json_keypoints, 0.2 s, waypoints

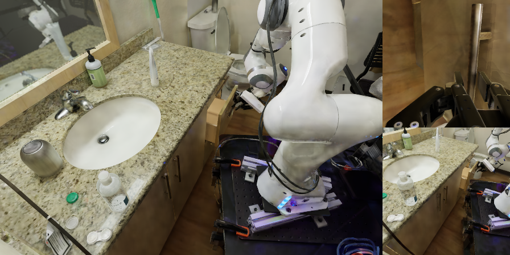R 578 72 -197, 20 50 -84, 32 78 54, 26. Camera -356 276 608, 68 4 -73, 6 -100 0
{"arm": {"points": [553.7, 12.8, -96.0, 570.6, 54.4, -209.7, 585.4, 90.5, -184.8]}}

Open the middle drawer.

{"arm": {"points": [559.6, 16.2, -105.7, 577.4, 57.0, -219.6, 592.7, 93.3, -194.6]}}
